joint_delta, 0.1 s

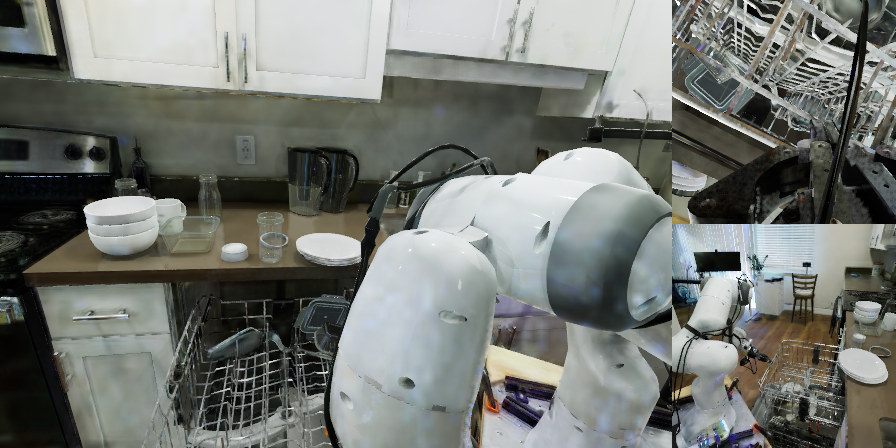R joints 46 52 11 -111 -71 98 136, 420 252 -196, 55 -75 -37, 59 66 -46, 0. Camera 224 544 419, 40 -85 -34, -89 -44 6

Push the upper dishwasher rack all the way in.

R469473480457472532501500
